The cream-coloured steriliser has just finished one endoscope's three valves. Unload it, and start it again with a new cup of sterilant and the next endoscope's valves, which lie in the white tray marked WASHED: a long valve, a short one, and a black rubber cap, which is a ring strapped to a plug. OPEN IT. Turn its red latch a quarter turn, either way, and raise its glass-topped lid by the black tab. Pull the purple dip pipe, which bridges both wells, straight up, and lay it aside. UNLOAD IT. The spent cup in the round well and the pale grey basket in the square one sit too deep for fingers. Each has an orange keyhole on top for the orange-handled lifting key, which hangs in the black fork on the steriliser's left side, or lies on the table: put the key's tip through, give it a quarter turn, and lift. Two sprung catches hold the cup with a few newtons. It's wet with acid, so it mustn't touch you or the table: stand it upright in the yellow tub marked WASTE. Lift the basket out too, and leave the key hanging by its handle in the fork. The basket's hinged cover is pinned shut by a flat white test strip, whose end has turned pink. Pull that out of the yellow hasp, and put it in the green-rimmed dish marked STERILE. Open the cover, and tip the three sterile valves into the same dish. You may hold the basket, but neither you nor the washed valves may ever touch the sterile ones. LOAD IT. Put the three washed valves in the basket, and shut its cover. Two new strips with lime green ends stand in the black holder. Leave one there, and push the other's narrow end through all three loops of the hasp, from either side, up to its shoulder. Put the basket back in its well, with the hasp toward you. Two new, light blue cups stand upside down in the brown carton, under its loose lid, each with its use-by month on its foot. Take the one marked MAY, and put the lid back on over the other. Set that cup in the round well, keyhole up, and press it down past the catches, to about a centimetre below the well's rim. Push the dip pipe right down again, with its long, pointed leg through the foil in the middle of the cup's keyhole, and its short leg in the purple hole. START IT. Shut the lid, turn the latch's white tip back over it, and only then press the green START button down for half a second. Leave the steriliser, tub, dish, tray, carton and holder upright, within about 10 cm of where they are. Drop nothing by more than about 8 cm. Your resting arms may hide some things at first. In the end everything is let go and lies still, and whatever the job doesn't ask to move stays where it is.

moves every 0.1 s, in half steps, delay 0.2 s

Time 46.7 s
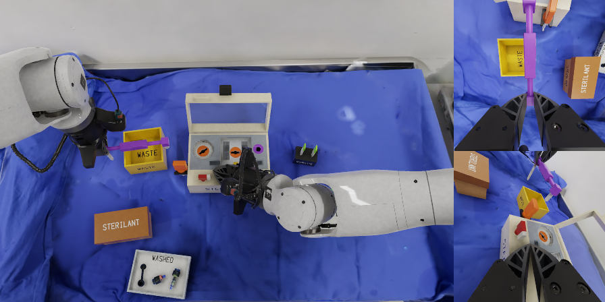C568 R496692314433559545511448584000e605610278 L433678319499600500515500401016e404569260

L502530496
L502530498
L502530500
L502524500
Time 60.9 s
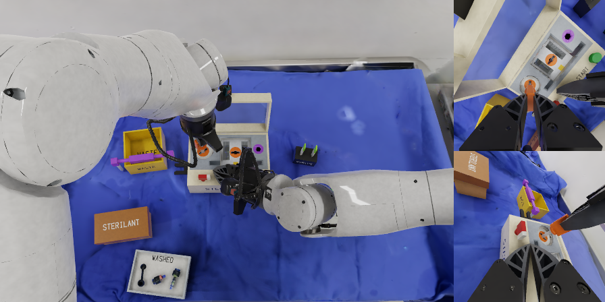C568 R496692315433559545511448584000e605610278 L487682327499600500561500420012e464556280

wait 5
L500500500500536500490
L500500500500572500490
L500500498498584500490
L498500498498582500490
L496498500500582502490
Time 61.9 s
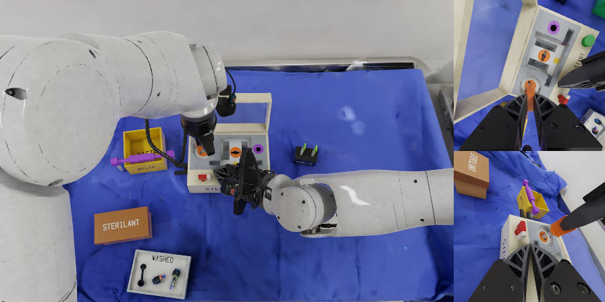C568 R496692315433559545512448584000e605610278 L487682328500600500522500402012e465556280

L498498500500582502490
L498498500500582500490
L496498500500582500490
L498498500500582500490
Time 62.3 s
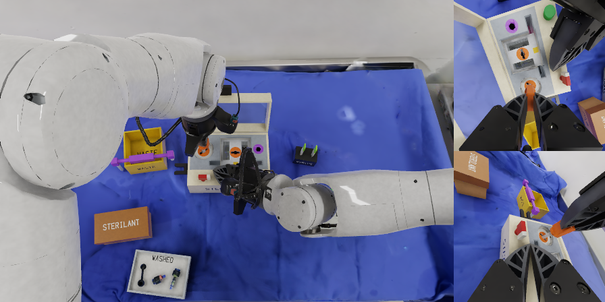C568 R496692315433559545512448584000e605610278 L487682328500600500460500408012e467556279

L498498500500582502490
L498490500500546502490
L498482502502510500490e486490495
L498478502e482486494
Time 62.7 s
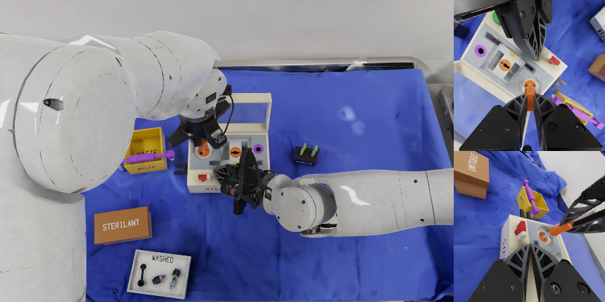C568 R496692315433559545512448584000e605610278 L487681327500600499420500440012e468555278

L498476500
L500468502
R502502500 L500468502
L502456502
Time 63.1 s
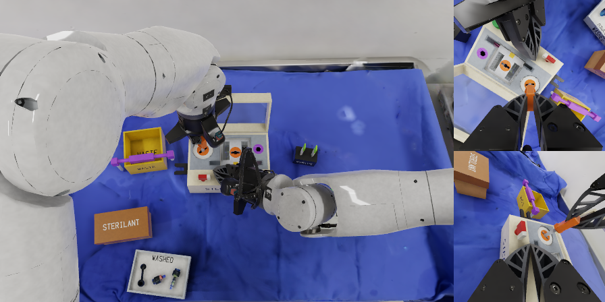C568 R496692315433559546512448584000e605610278 L487677327500600500420500440012e466553277

R504502500 L502448500
R504502500 L500442502
R502502500 L498442502
L487442505
